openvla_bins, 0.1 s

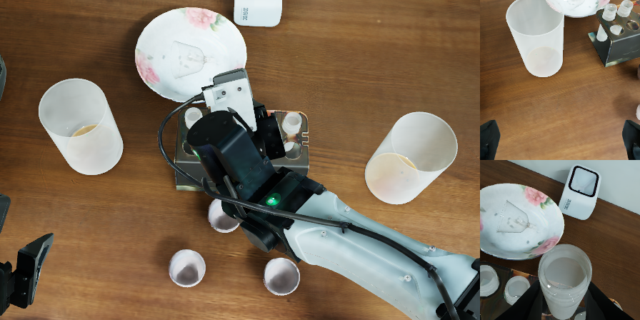R 2 -74 762, -3 -64 77, 96 -22 -15, 28. L -269 82 626, 24 -42 88, 94 33 -10, 87. Camera 856, 4 -38 -92

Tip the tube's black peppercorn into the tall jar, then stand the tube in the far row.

128 129 131 128 128 129 62 128 128 128 128 128 128 226
